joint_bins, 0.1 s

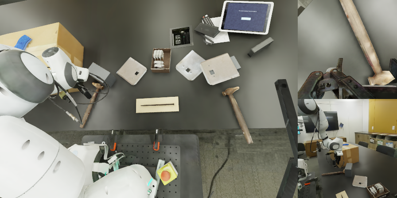R joints 32 38 4 -118 16 149 65, 431 344 135, -18 10 -98, 69 72 -5, 76. Camera 147 -203 954, 28 20 -94, 3 -98 -20

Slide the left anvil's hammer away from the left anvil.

132 132 126 129 121 132 123 220
